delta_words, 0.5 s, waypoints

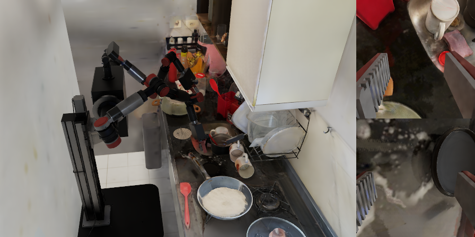R 142 1143 1361, 31 86 -41, 18 -48 -86, 56. L 120 1022 1795, 54 83 -15, -28 1 -96, 40. Camera 1226, 0 56 83, 100 0 0

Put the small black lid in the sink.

R right 2 up 2 near 26 tipnear 2 close 10 L right 0 close 1
